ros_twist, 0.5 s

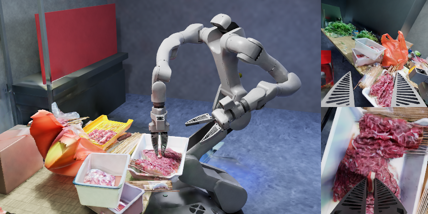R 432 201 51, 3 12 -99, 96 -27 0, 19. L 354 434 248, 93 -1 -37, 11 -95 30, 116. Camera 970 1686 874, -32 -88 -34, -94 34 0

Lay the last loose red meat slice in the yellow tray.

right_twist: {linear: {x: 0.014, y: -0.016, z: 0.095}, angular: {x: 0.00, y: 0.00, z: 0.00}}
right_gripper: {position: 0.019}
left_twist: {linear: {x: 0.000, y: 0.000, z: 0.000}, angular: {x: 0.00, y: 0.00, z: 0.00}}
left_gripper: {position: 0.116}
